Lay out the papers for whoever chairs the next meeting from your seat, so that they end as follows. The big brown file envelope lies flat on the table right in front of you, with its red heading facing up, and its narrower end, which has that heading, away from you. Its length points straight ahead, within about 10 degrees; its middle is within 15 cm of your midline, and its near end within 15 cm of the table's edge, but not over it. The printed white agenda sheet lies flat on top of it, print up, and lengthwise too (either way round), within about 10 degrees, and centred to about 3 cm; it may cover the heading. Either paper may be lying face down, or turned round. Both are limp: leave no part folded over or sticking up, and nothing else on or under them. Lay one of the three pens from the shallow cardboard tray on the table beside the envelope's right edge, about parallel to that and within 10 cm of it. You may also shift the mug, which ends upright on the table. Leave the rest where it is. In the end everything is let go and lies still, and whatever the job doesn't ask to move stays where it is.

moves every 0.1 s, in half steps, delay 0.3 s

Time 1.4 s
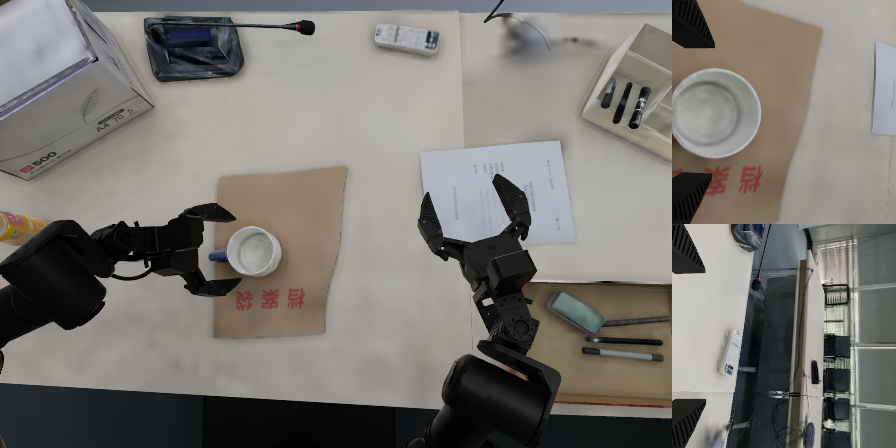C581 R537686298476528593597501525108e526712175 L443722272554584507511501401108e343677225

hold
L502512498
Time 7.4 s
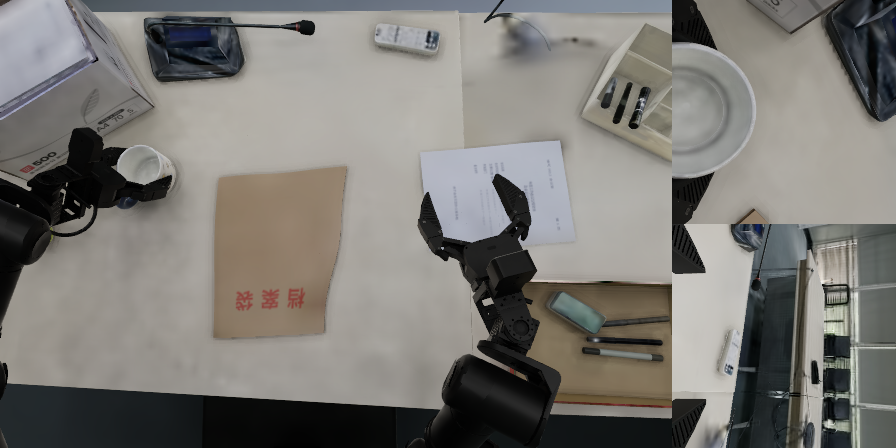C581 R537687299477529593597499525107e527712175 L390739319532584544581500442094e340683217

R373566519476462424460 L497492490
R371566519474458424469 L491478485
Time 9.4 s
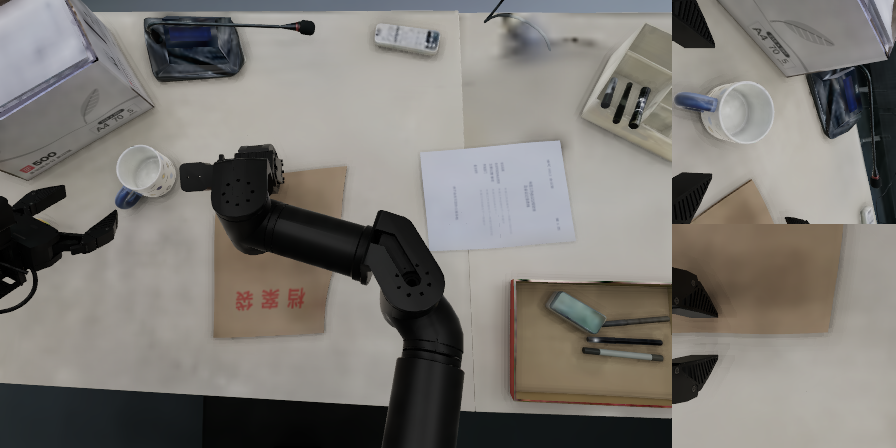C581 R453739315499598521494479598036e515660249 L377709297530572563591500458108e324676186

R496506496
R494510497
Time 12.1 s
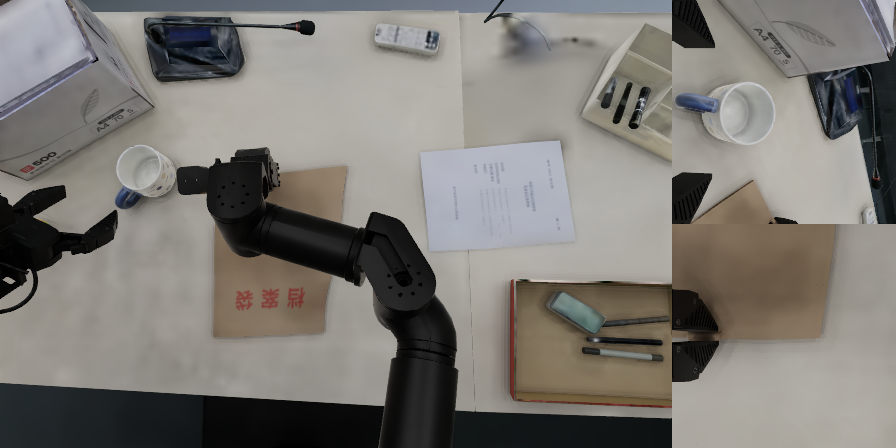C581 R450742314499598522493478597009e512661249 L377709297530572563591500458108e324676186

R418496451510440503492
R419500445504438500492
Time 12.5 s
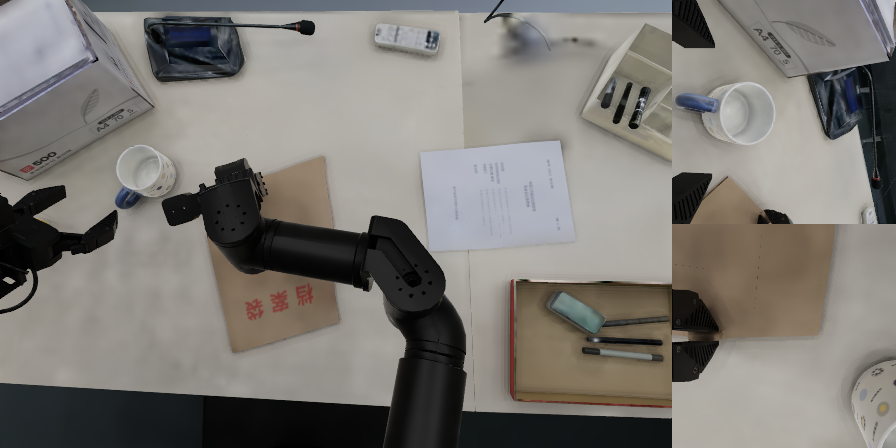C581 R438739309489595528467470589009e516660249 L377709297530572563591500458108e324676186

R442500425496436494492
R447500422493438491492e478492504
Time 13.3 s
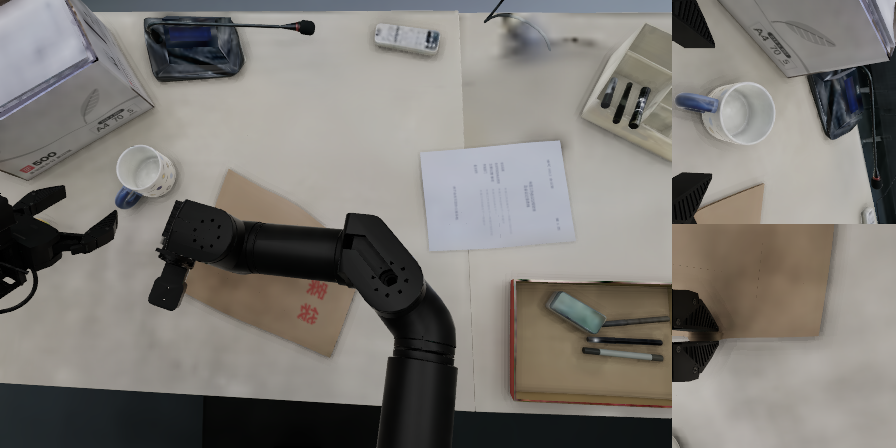C581 R414739276482598505406481528009e509654251 L377709297530572563591500458108e324676186

R514502404501436494492e498518496
R518502400498438500492
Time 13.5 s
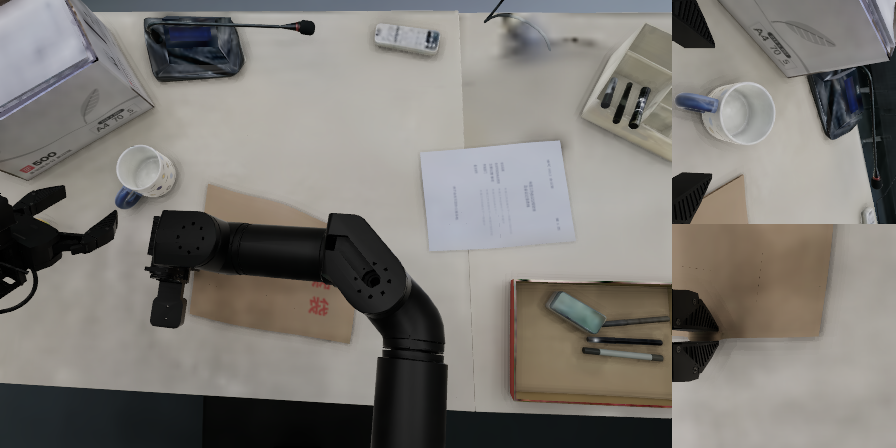C581 R412739266486599501401486506009e506653251 L377709297530572563591500458108e324676186

R534500405498436500492
R545500414500436500492
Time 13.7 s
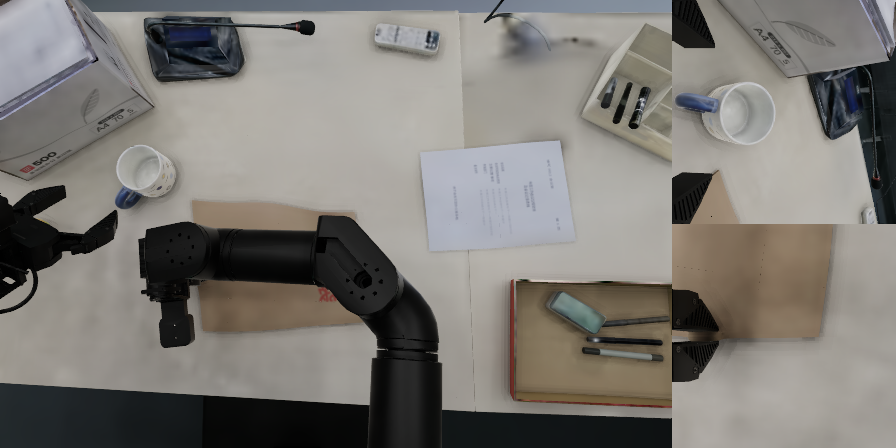C581 R414739257490600499402490482009e504653251 L377709297530572563591500458108e324676186

R554500423500436500492e518508499
R560500427500436500492e518516499
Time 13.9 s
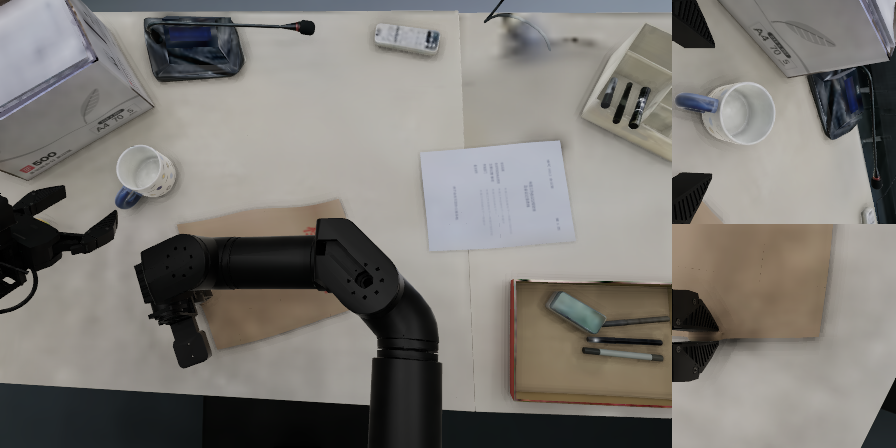C581 R416740246491600496409490460009e504654251 L377709297530572563591500458108e324676186

R567502432498438502492
R571500438498436500492
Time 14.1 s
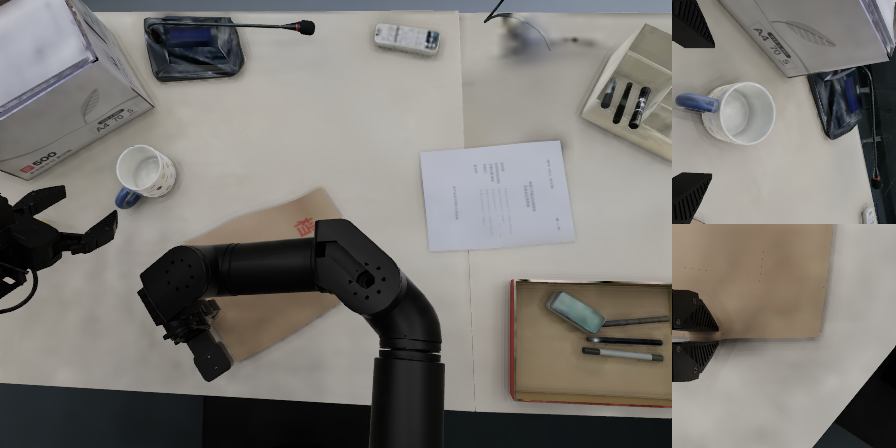C581 R421740238492600495421491440009e505653251 L377709297530572563591500458108e324676186

R579504455498436500492
R581504463498436500492e520516496
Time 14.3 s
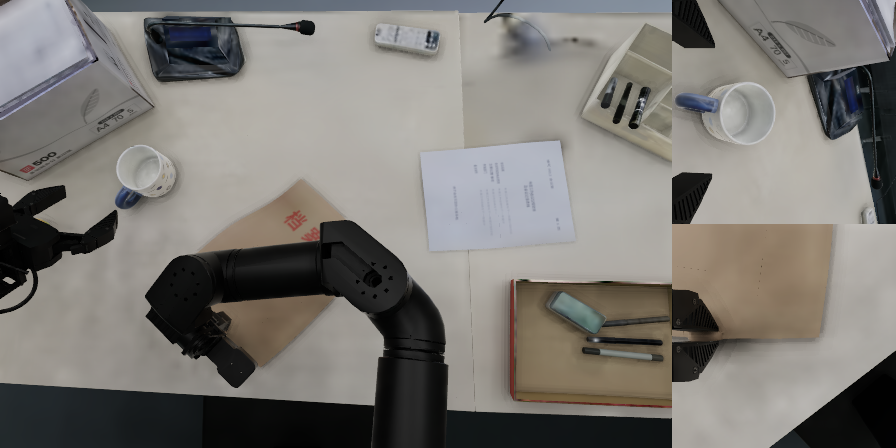C581 R428740231494600493437491423009e507654251 L377709297530572563591500458108e324676186

R580504477496440500492e522524494
R575506480490442501492
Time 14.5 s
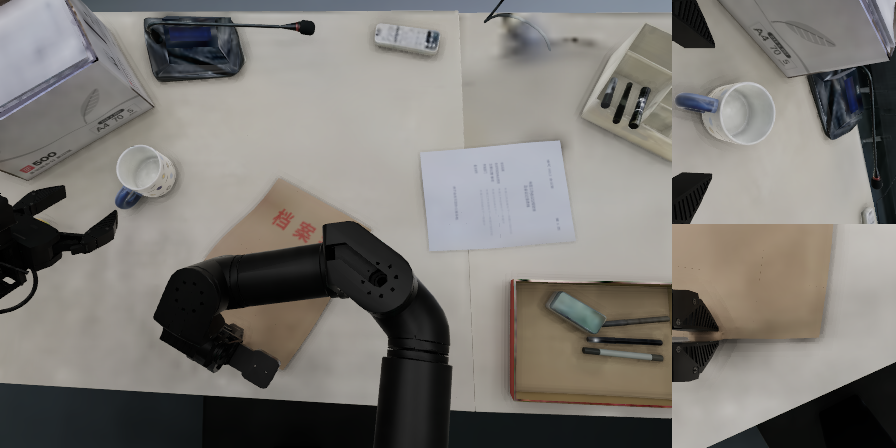C581 R436740225496600491457490410009e509654251 L377709297530572563591500458108e324676186

R553504490492460501492
R529502492492476503492
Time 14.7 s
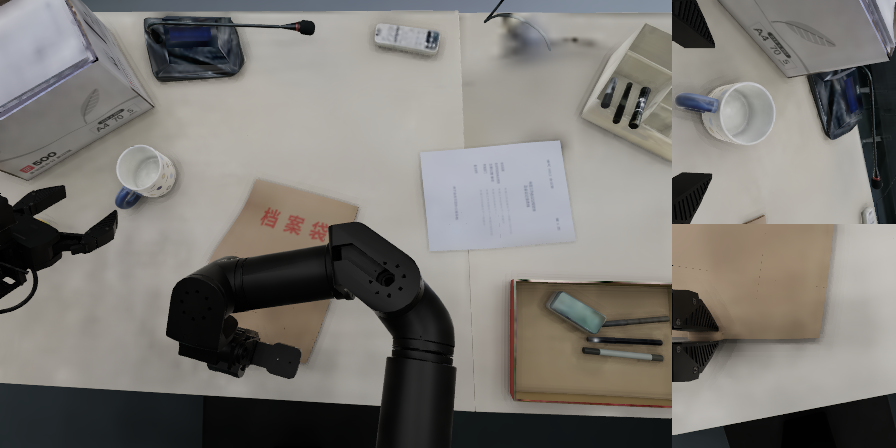C581 R445741222498599490480490403009e510655250 L377709297530572563591500458108e324676186

R513500493494488502492e506500500
R501500494e502488504
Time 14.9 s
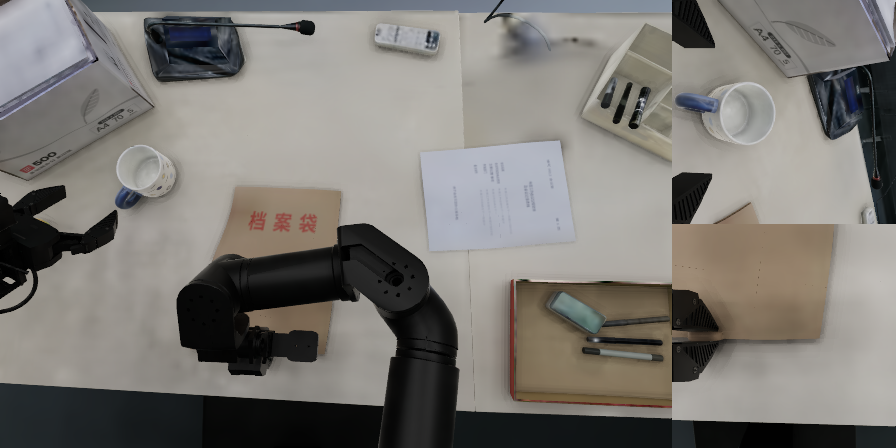C581 R452741221501599487499488401009e512658250 L377709297530572563591500458108e324676186

hold
hold
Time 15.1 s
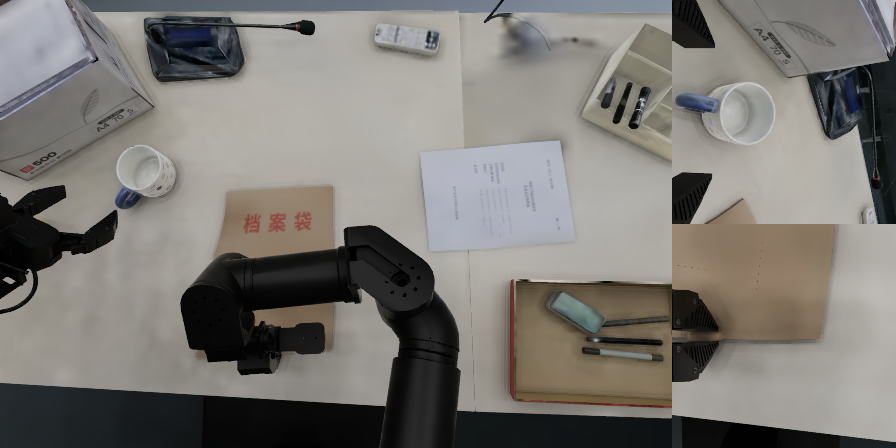C581 R454742221501599485506485401009e513660249 L377709297530572563591500458108e324676186

hold
hold
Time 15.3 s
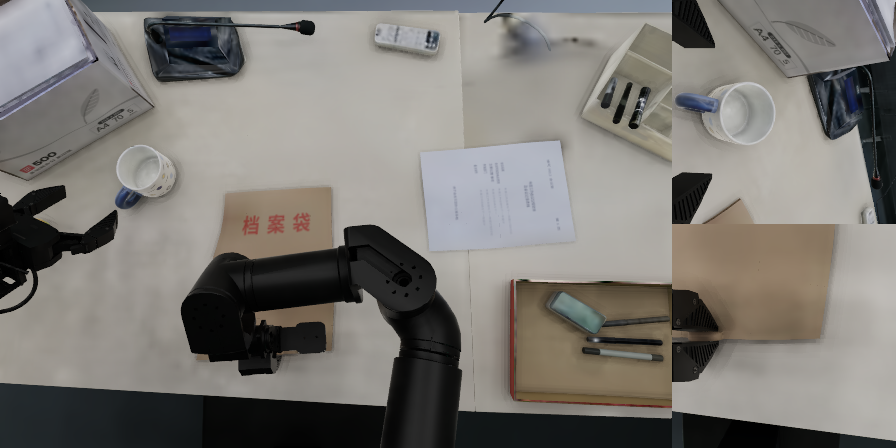C581 R454742220501599485506485401009e513659249 L377709297530572563591500458108e324676186

R502500500500500500514
R502500500500500500510
R500500500500500500507
hold
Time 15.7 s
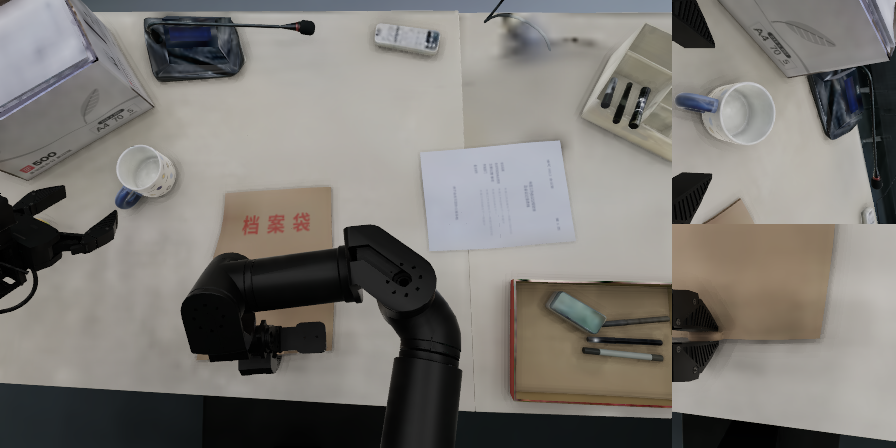C581 R455742220501599485507485401010e513659249 L377709297530572563591500458108e324676186

hold
hold
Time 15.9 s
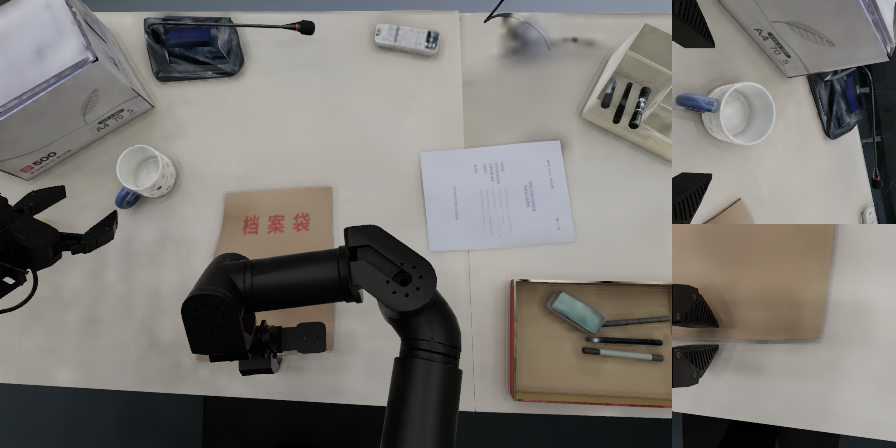C581 R455742220501599485507485401017e513659249 L377709297530572563591500458108e324676186

hold
R500498500500500500512
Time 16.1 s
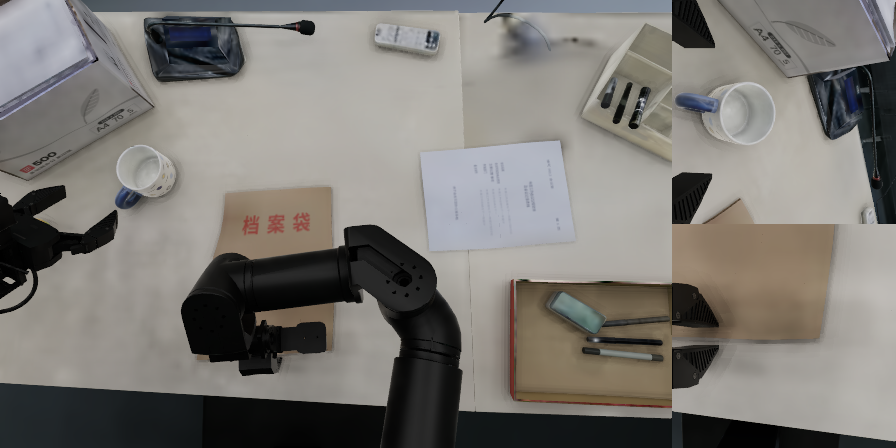C581 R455742220501599485507485401018e513659249 L377709297530572563591500458108e324676186

R500498500500500500512
R504476502500504498512e501450512
R506456503500506498507e505422516
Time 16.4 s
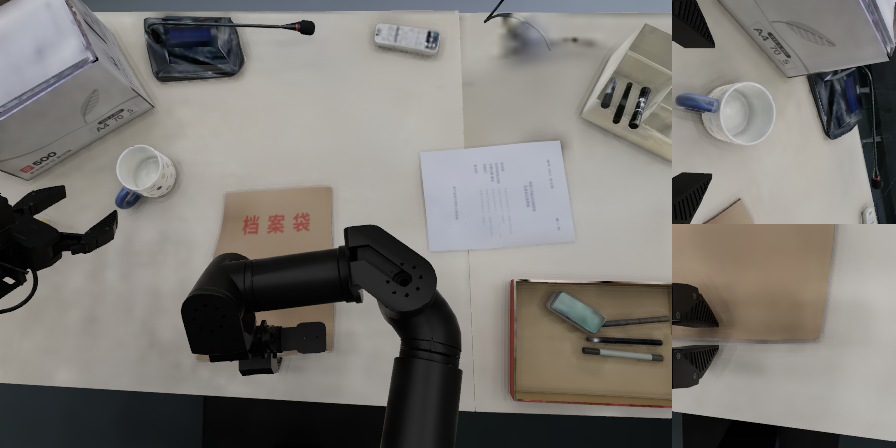C581 R455742220501599485507485401019e513659249 L377709297530572563591500458108e324676186

R536440543506520496507
R562436565507534493505
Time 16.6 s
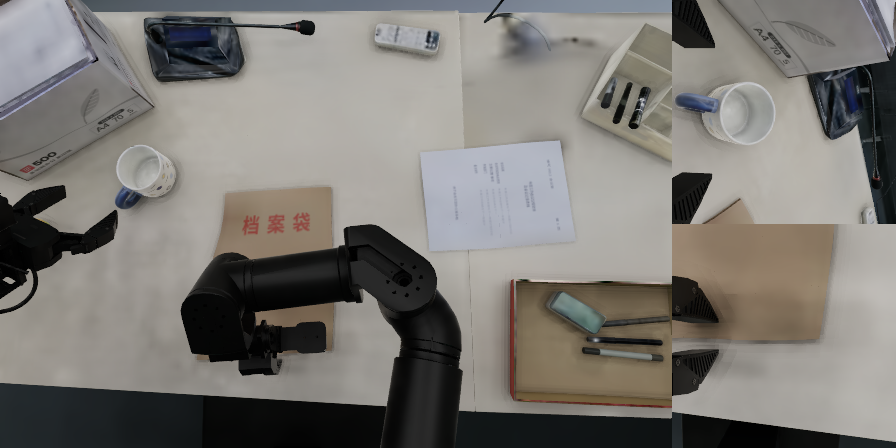C581 R455741220501599484506484401028e514657250 L377709297530572563591500458108e324676186

R584452589509544491500
R592470595509548491500
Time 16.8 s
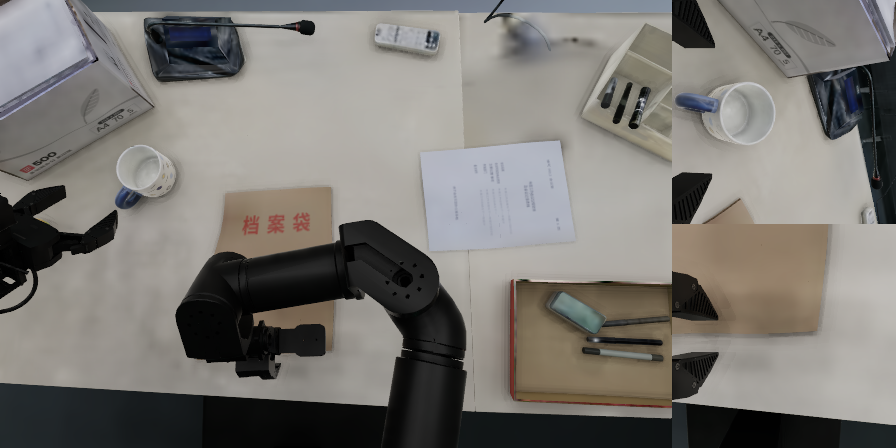C581 R456736221501599483502483401032e515649251 L377709297530572563591500458108e324676186

R599480598509554491500e595446466
R596482596507554493500e583450463
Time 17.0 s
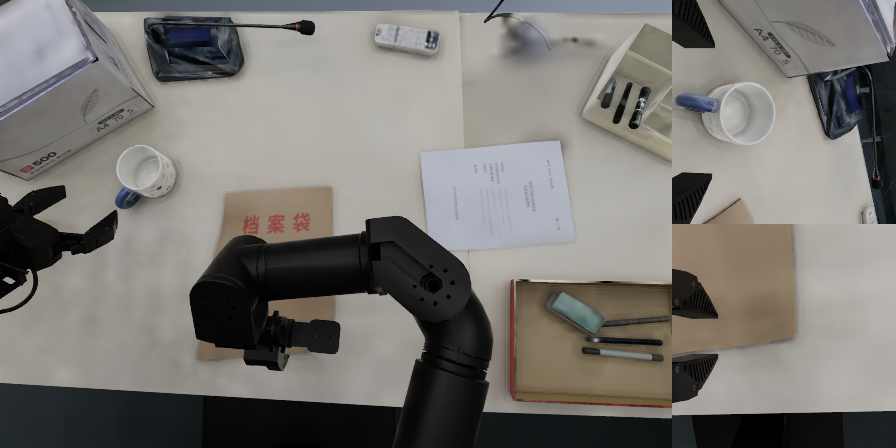C581 R463730228501599485488486402035e523641251 L377709297530572563591500458108e324676186

R599484598507552493500
R599488598507552493500
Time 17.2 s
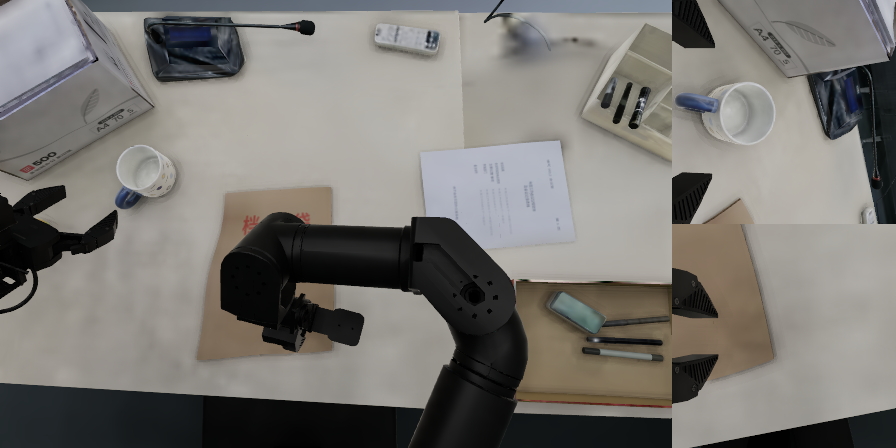C581 R472727237502599488470489405036e533636248 L377709297530572563591500458108e324676186

R598492594507552493500
R598496594507554493500
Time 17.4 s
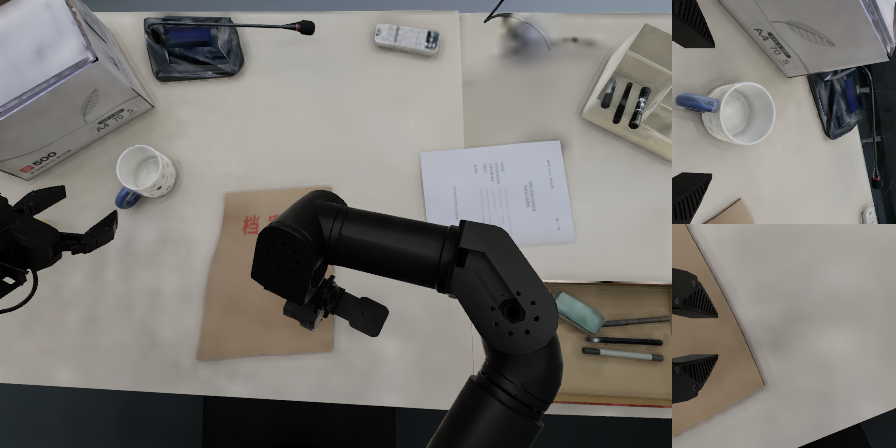C581 R482725246502599490453492412036e541631244 L377709297530572563591500458108e324676186

R598500594508554495500
R598504594508554495500
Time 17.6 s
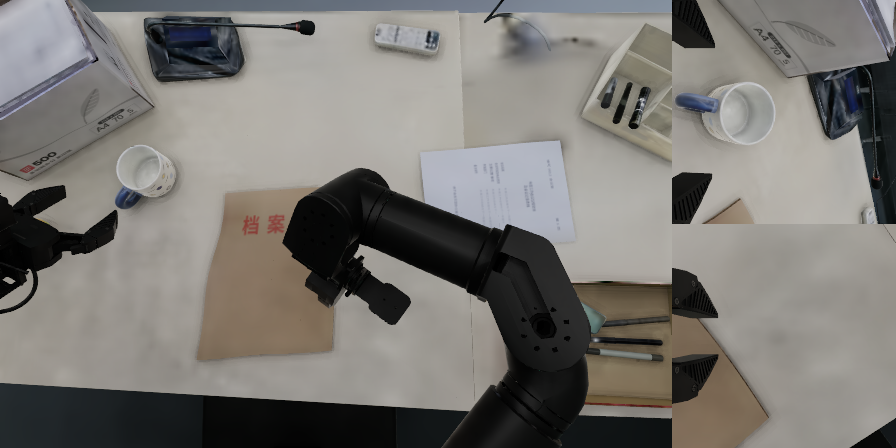C581 R491724256503600492437495422036e547630241 L377709297530572563591500458108e324676186

R598508592508554495500
R598512592508552497500
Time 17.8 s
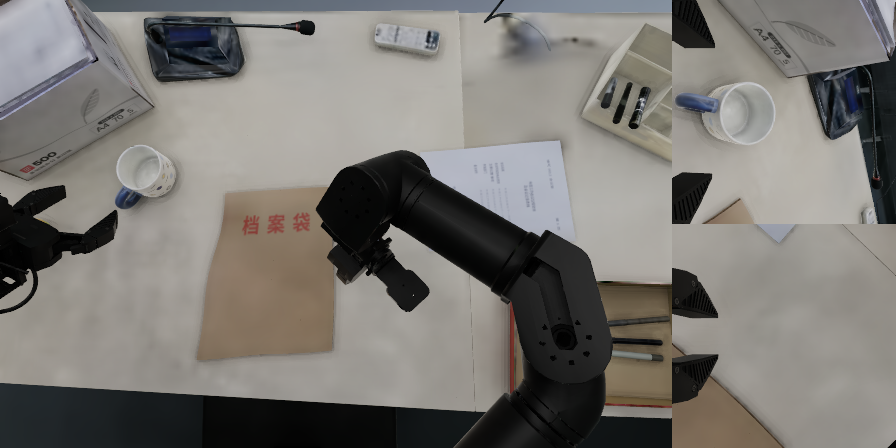C581 R501724266503600494424498435036e551629238 L377709297530572563591500458108e324676186

R596520590508552497500
R596528586508554497500e487514511
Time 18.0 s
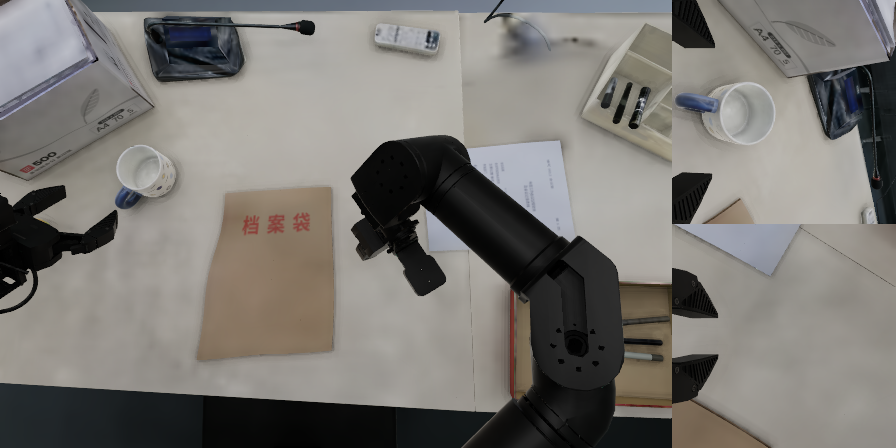C581 R511725275504600496413501451036e553629237 L377709297530572563591500458108e324676186

R569544562504538498500
R552556542502522498500
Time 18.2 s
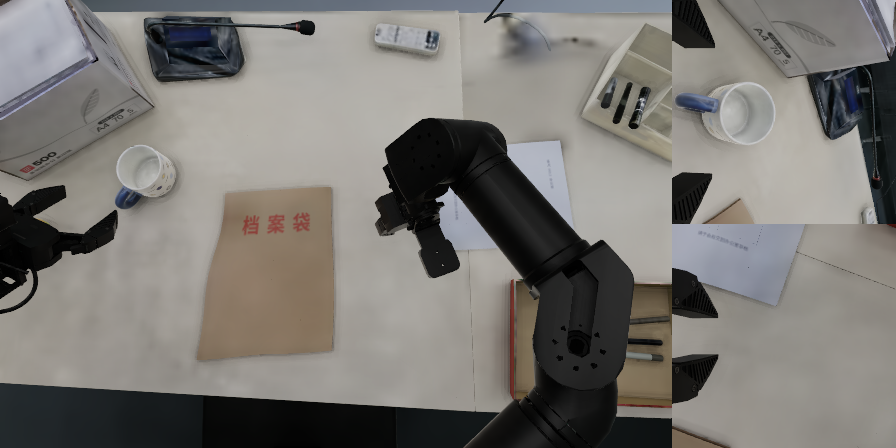C581 R520726285504600498405503468036e554630236 L377709297530572563591500458108e324676186

R528552520500510498500
R517536513500508500500
